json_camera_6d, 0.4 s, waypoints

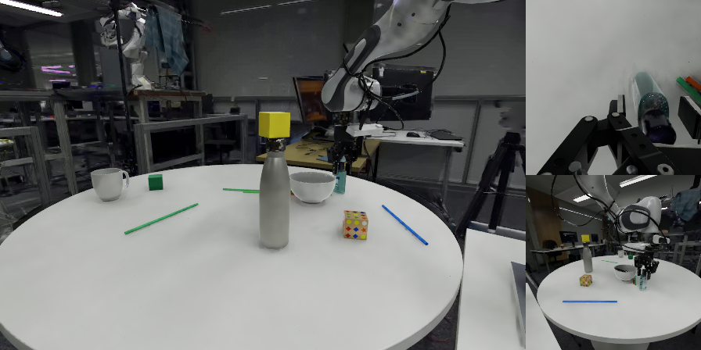R 285 -10 1015, 1 97 24, -88 12 -47, 55. Camera 328, 1 -97 -26
{"arm": {"position": [0.285, -0.010, 1.015], "rotation": [0.484, 0.204, -0.851, -0.875, 0.120, -0.469], "gripper": 0.055}}

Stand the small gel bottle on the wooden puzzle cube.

{"arm": {"position": [0.281, -0.005, 1.025], "rotation": [0.485, 0.221, -0.846, -0.875, 0.119, -0.470], "gripper": 0.016}}
